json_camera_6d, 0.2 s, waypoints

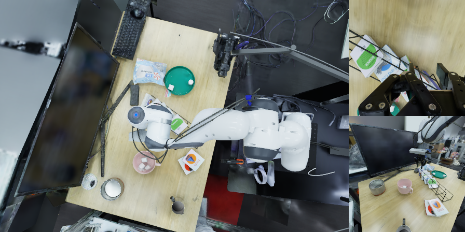R -140 40 1244, 2 13 99, -100 -8 3, 44. Camera 1406, 0 -13 -99
{"arm": {"position": [-0.140, 0.040, 1.244], "rotation": [-0.087, 0.988, -0.129, -0.996, -0.084, 0.028], "gripper": 0.044}}

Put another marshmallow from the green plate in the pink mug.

{"arm": {"position": [-0.091, -0.079, 1.286], "rotation": [-0.271, 0.954, -0.128, -0.963, -0.268, 0.036], "gripper": 0.043}}
